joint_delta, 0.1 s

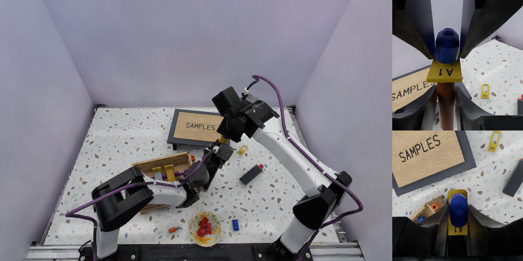R joints 37 99 109 -70 29 59, 354 -112 275, 64 -12 -76, -44 -87 -22, 27. L joints -60 111 55 67 -30 20, 348 -93 217, 87 -47 16, -43 -87 -23, 22. Camera -110 21 871, 62 -2 -78, -2 -100 2

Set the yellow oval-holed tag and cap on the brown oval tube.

R500499498505504500473 L500500500500499500478
